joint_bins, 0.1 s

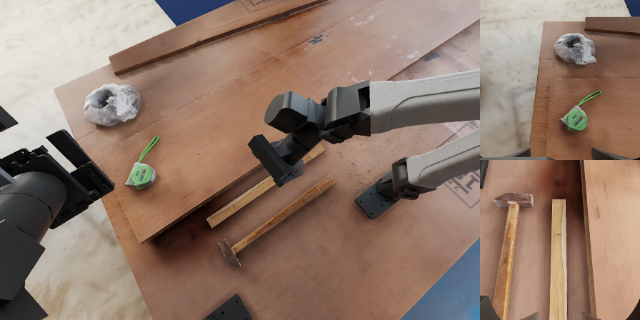R joints 43 89 59 -34 -24 -41, 214 -39 68, 1 58 -82, 100 -1 0, 50. L joints 0 75 80 -48 -1 -1, 340 303 247, 74 2 -67, 3 -100 0, 74. Camera 120 132 584, 31 -21 -93, -56 -83 0

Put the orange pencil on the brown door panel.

116 125 131 111 131 111 170 128 128 128 128 128 128 254
